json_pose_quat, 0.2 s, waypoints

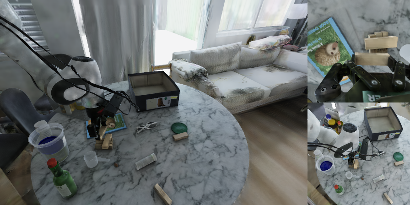R 475 -39 57, -1 0 -100, -88 -47 1, 74. Camera 200 -513 570, 68 46 -57, 56 -83 1
{"arm": {"position": [0.475, -0.039, 0.057], "rotation": [0.001, 0.859, -0.512, -0.005], "gripper": 0.074}}

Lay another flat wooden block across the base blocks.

{"arm": {"position": [0.449, -0.051, 0.050], "rotation": [-0.002, 0.887, -0.461, -0.001], "gripper": 0.033}}
